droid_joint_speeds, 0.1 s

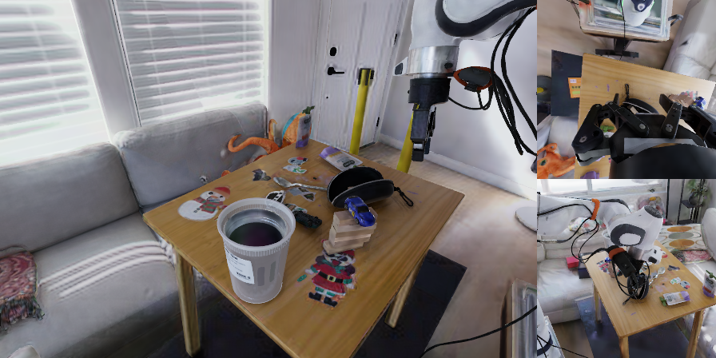R joints -2 -18 -14 -126 5 96 -15, 392 -80 128, -19 22 -96, 0 98 22, 87. Camera 336 590 430, 48 -71 -52, -83 -57 1

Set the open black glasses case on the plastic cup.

[0.12, 0.26, -0.05, 0.39, 0.11, -0.26, -0.50, 0.14]
